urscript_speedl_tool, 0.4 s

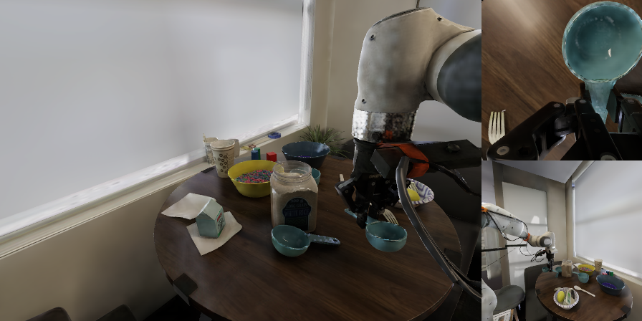R 221 304 386, -1 100 -1, -99 -1 -14, 22. Camera 393, -3 38 92, 100 8 0

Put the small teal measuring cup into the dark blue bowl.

speedl(in_tool([-0.001, 0.000, -0.001, 0.00, 0.00, 0.00]), a=5)
rq_move(255)
